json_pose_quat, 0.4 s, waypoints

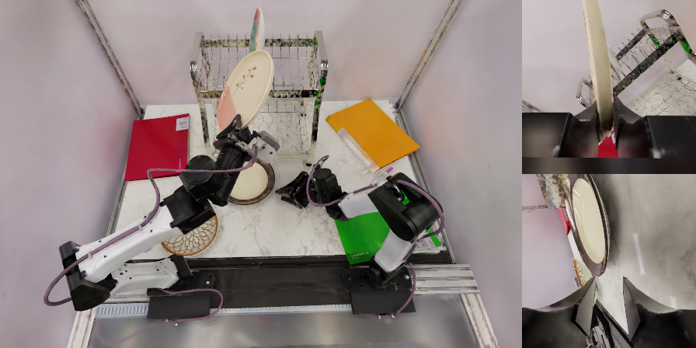R 287 -25 58, 55 66 -51, -22 -48 -85, 35. L 271 92 458, 90 -38 21, -15 -71 -69, 12. Camera -185 47 970, 52 0 -85, -2 -100 -1
{"right": {"position": [0.287, -0.025, 0.058], "rotation": [0.452, -0.835, 0.240, -0.201], "gripper": 0.035}, "left": {"position": [0.271, 0.092, 0.458], "rotation": [0.145, -0.522, 0.350, -0.764], "gripper": 0.012}}

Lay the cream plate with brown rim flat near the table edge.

{"right": {"position": [0.293, -0.013, 0.062], "rotation": [0.471, -0.822, 0.242, -0.208]}, "left": {"position": [0.309, 0.100, 0.496], "rotation": [0.062, -0.578, 0.281, -0.764], "gripper": 0.000}}
